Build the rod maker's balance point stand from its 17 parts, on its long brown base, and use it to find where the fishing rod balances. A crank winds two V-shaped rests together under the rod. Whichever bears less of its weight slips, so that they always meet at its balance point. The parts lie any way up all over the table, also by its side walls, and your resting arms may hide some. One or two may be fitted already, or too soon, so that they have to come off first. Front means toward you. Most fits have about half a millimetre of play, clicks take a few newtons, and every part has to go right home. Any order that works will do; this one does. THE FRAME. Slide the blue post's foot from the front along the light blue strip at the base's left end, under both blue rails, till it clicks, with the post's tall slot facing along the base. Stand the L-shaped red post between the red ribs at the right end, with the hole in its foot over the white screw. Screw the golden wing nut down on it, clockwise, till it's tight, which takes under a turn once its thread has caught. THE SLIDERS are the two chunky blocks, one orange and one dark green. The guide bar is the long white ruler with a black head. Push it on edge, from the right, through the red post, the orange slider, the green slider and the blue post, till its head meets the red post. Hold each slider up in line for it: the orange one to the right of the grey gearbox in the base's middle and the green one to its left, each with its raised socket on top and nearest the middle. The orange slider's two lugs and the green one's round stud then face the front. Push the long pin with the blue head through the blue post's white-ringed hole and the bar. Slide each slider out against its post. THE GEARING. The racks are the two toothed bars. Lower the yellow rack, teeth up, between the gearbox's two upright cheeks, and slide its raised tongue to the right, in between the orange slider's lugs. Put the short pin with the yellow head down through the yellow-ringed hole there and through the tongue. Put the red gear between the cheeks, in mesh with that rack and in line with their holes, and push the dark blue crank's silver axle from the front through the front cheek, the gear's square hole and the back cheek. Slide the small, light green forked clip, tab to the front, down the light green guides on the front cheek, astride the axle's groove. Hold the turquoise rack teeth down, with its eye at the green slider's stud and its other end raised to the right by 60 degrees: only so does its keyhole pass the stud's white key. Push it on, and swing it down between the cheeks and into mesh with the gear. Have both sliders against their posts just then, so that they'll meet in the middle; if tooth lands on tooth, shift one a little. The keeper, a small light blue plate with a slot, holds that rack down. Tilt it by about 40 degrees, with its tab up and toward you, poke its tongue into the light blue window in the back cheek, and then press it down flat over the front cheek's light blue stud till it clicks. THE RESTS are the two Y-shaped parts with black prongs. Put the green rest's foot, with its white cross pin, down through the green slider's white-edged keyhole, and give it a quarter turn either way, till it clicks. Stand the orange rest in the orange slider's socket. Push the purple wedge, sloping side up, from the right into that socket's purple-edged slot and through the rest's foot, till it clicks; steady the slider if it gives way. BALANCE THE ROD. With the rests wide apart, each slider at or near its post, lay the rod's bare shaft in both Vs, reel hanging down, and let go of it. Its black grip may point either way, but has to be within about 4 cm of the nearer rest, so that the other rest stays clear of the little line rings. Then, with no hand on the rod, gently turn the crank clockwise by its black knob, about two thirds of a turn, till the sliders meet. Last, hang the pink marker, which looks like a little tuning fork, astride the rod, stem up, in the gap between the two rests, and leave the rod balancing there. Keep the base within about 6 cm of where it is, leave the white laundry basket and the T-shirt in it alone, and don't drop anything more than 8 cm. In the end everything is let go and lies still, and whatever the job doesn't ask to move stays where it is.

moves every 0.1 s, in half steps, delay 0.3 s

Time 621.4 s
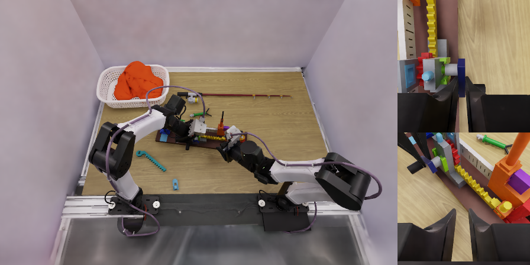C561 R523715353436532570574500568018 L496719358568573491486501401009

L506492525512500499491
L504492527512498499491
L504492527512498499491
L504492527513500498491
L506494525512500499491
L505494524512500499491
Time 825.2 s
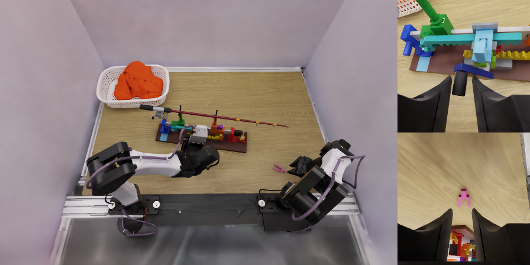C561 R601725329489599510452503412028 L491713358490536593597525500031

L501462487476504487500
L497466490470504489500
L492468496469504490500
L492466499466506490500
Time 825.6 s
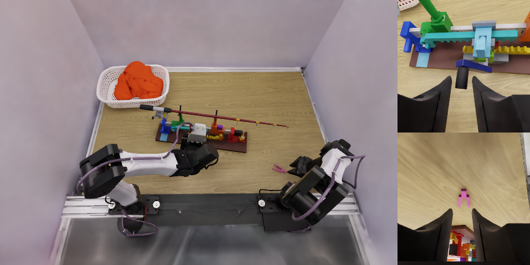C561 R601725329489599510452503412028 L492710356495543590598521496031

L496464498465508488500
L498464497465510488500
L504468499470508492500
L508474501475508496500
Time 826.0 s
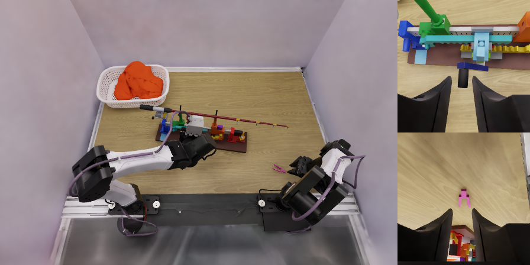C561 R601725329489599510452503412028 L492704356500556583599512492031

L512478506479508498500
L514486512483508500500
L514492517484508502500
L516492516485508503500
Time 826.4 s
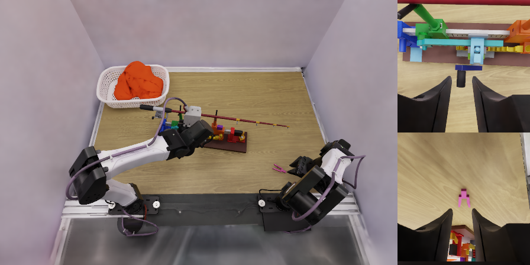C561 R601725329489599510452503412028 L494699358506565576599504489031

L513490511488506504500
L511488512490506503500
L508490511491504501500
L506490513491504501500
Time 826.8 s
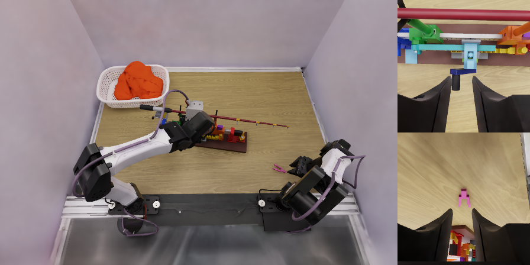C561 R601725329489599510452503412028 L496698360508569572599502488031

L504492509492504503500
L506490508492504503500
L507490510492504503500
L508488514492504503500
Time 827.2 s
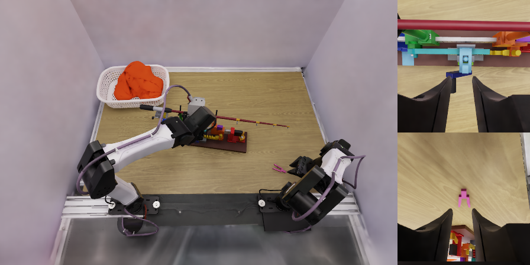C561 R601725329489599510452503412028 L498697362509571569599500487031

L506490513494504502500
L501492509495504503500
L500496503495504503500
L497496502
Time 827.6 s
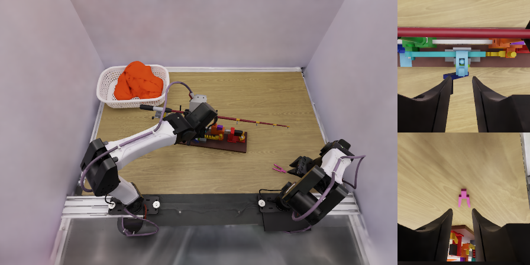C561 R601725329489599510452503412028 L500696364510573568599499486031

L498496504
L498494504
L498494504
hold
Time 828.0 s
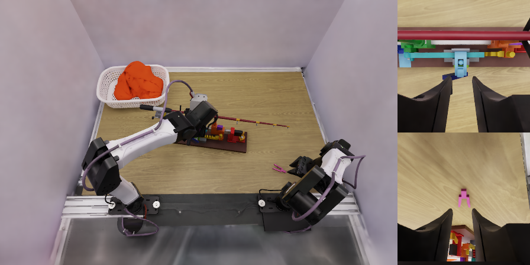C561 R601725329489599510452503412028 L500696363510574567599499485031

hold
hold
hold
hold
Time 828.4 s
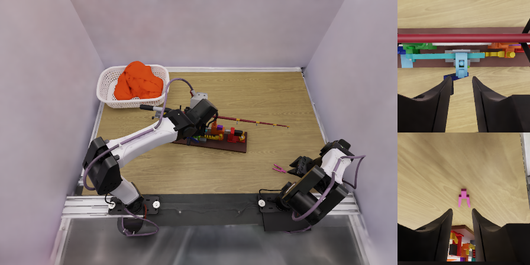C561 R601725329489599510452503412028 L500695364510574566599500485031

hold
L501506504502498499468
L501512509502498499468
L501518512502498499481
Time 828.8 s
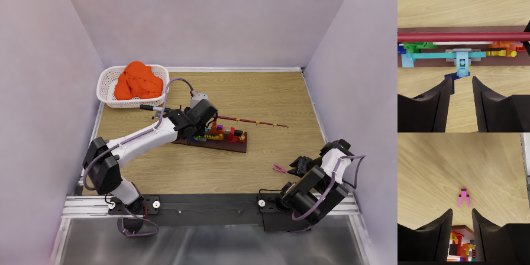C561 R601725329489599510452503412028 L499695364510575566599501484031

L502522513
L503524510
L503528505
L501532502
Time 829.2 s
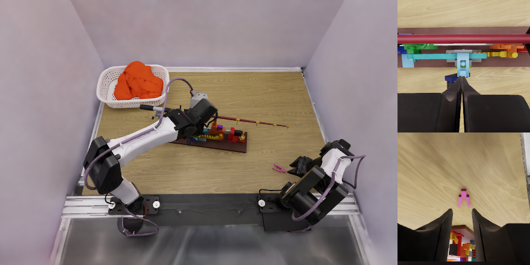C561 R601725329489599510452503412028 L499696365509575566599501485000

L499534498
L498532497498502501500
L498530497
L498530494497502502500
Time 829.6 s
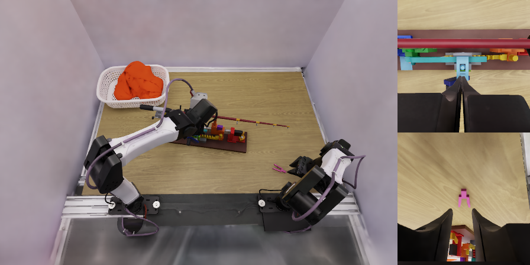C561 R601725329489599510452503412028 L499697366510574566599500485000

L494532492495500503500
L493534490493500505500
L492534489495502506500
L492532489495500506500
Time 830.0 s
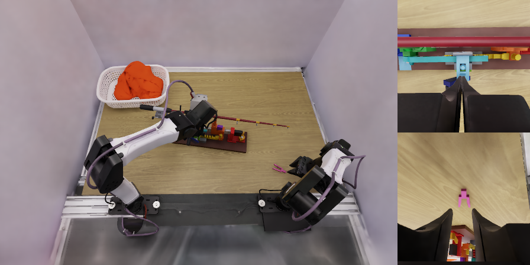C561 R601725329489599510452503412028 L499700365509575565599501485000

L490528490496500505500
L493524490
L493522490
L493520490
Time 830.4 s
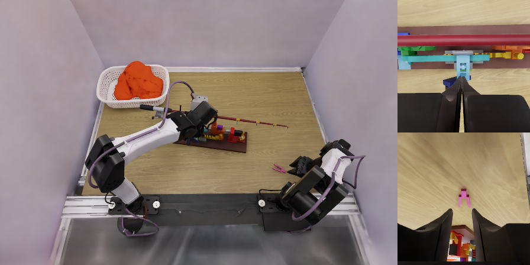C561 R601725329489599510452503412028 L499701365509576564599502484000

L493520490
L494520492
L494518492
L493518493
L493518493495500503500
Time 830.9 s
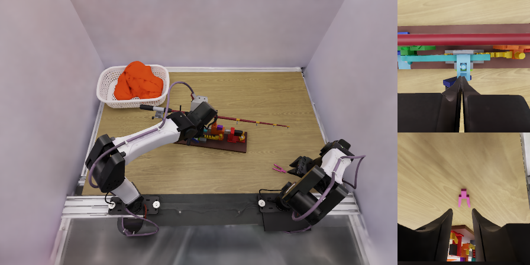C561 R601725329489599510452503412028 L499702365509576565599502484000

L493518493495500503500
L494518492495500503500
L494518492495500503500
L494518492495500503500
L494518492495500503500
L494518492495500503500
L498510497497500502500
L500500500500500500500
L500490497
L500480497
L497474485509500499500
L493470473518500497500
L483474463525498494500
L476478456533496491500
L476482466538494488500
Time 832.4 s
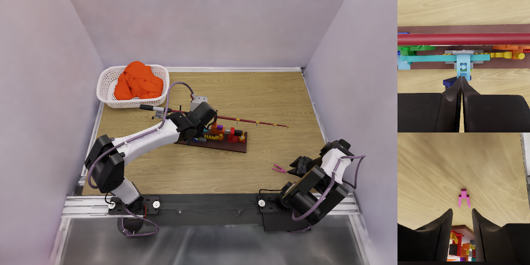C561 R601725329489599510452503412028 L499701364509575566599502484000

L482478478540492484500
L492474496534490483500
L500474503532490482500
L503476508527490483500
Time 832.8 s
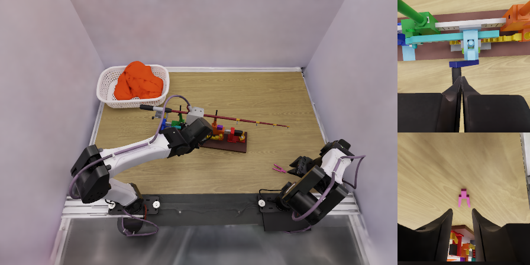C561 R601725329489599510452503412028 L493704354510568573598506481000

L500482503524492485500
L502478506520492486500
L502476506518492484500
L503476505518492484500
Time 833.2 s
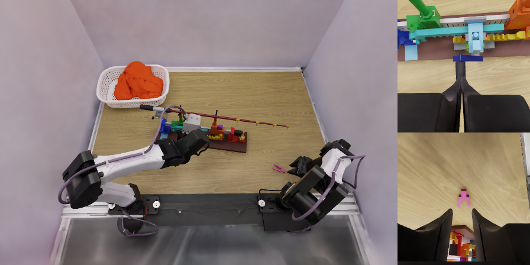C561 R601725329489599510452503412028 L492706353511561579598506482000

L500482500520494486500
L502484499520494486500
L502480503517494486500
L505474507514494485500
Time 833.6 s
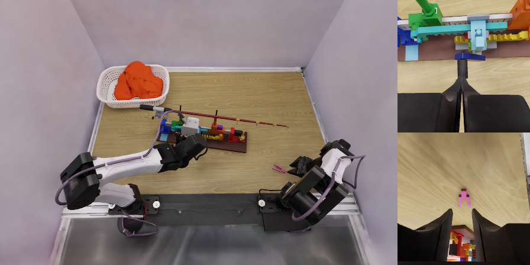C561 R601725329489599510452503412028 L491707352511557581598506483000

L507470510512494486500
L507470507511494487500
L505472507509494489500
L505474507507494490500
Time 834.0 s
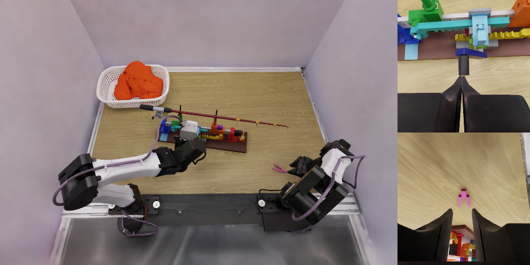C561 R601725329489599510452503412028 L491708352512554583598505483000

L505476507507496490500
L505482504505496494500
L504488502
L504494502
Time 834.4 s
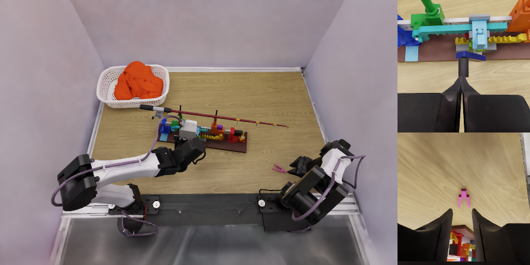C561 R601725329489599510452503412028 L491706352512552585599503485000

L504496502
L504498502
L504498502
L503498500
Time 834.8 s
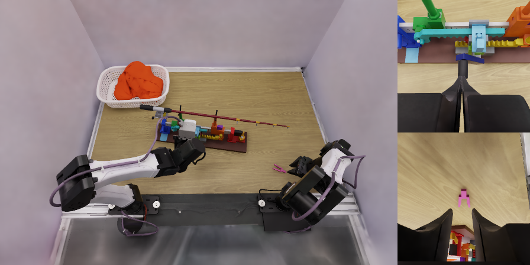C561 R601725329489599510452503412028 L491705352512550586599501486000

hold
hold
hold
hold
L499504498
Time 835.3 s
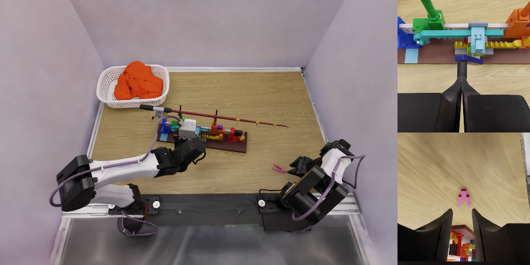C561 R601725329489599510452503412028 L491704353512550586599500486000

hold
hold
hold
hold
L499502498500502500532
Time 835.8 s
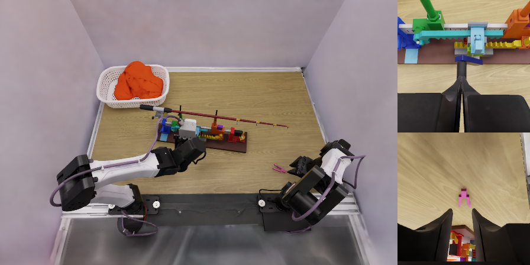C561 R601725329489599510452503412028 L491705353512550586599501486000

L500502500500502500532
L500502500500502500526
hold
hold
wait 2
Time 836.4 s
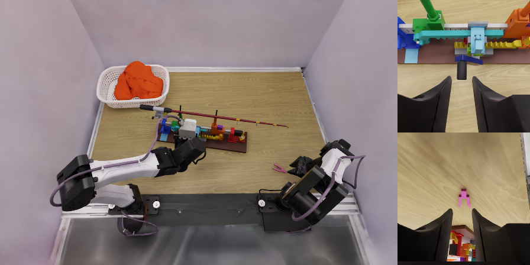C561 R601725329489599510452503412028 L491705353512550586599501486031

L500512507
L501520512
L501524512
L498530511
L499528513
L499528513
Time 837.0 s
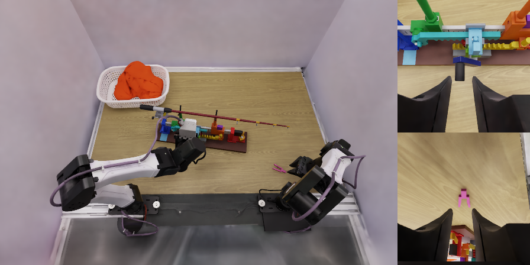C561 R601725329489599510452503412028 L492705353513549586599499485031

L498526511
L498526511
L500526510
L499526508
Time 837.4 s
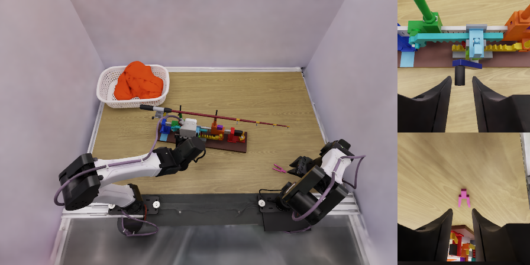C561 R601725329489599510452503412028 L492707355513549586599500485031

L496522505
L497518502
L497514502
L496514501
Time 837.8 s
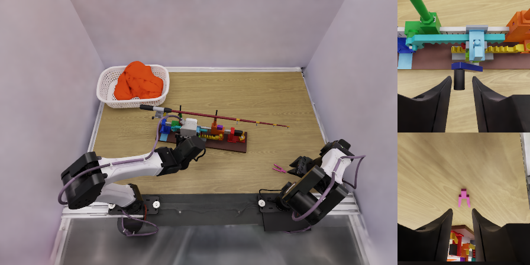C561 R601725329489599510452503412028 L493709356513549586599500485031

L496516501
L494514499
L497510500
L497504500
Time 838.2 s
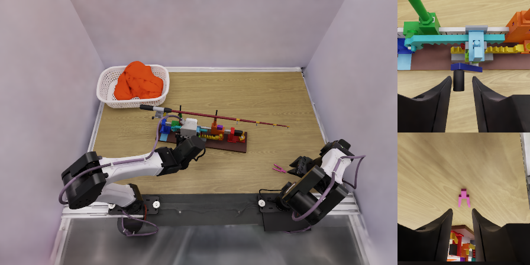C561 R601725329489599510452503412028 L493710357514549586599499485031

hold
hold
hold
hold
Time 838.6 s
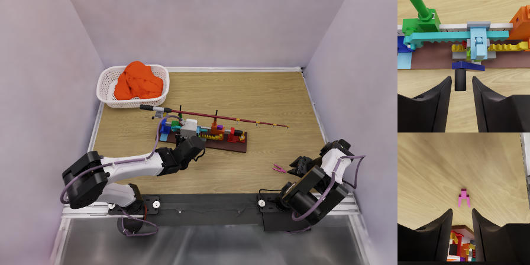C561 R601725329489599510452503412028 L492711357513550586599501484031

hold
L500498500500500500495
L500498500500500500495
L500498500500500500494
L500498500500500500494
L500498500500500500494
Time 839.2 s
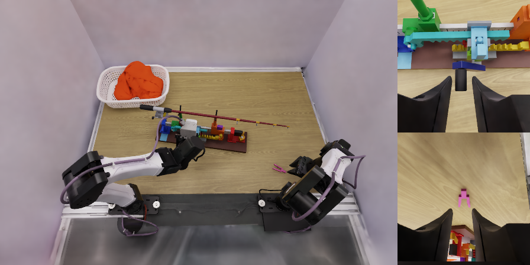C561 R601725329489599510452503412028 L492711357513550586599501484029

L500498500500500500494
L500498500500500500494
L500498500500500500494
L500498500500500500494
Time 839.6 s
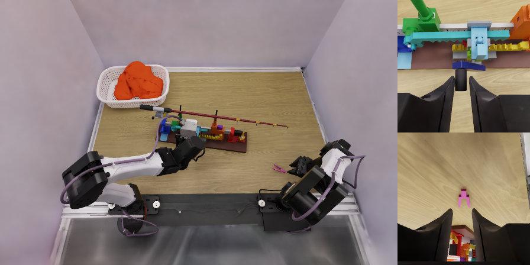C561 R601725329489599510452503412028 L492711357513550586599501484020

L500498500500500500494
L500498500500500500495
L500498500500500500495
L500498500500500500507
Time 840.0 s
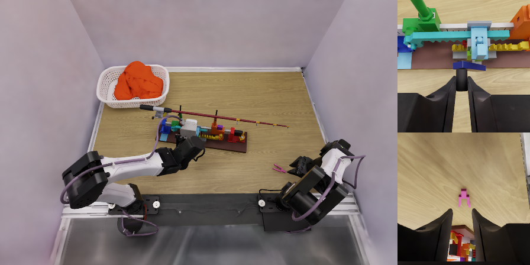C561 R601725329489599510452503412028 L492711357513550586599501484016

hold
hold
hold
L507496500
